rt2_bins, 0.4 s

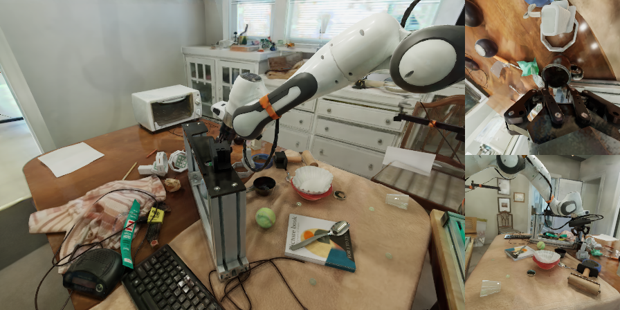R 841 -106 117, 41 -5 -91, -62 72 -32, 35. Camera 381 537 573, 46 -73 -51, -85 -53 -1

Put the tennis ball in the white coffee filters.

0 59 168 123 134 157 118 88
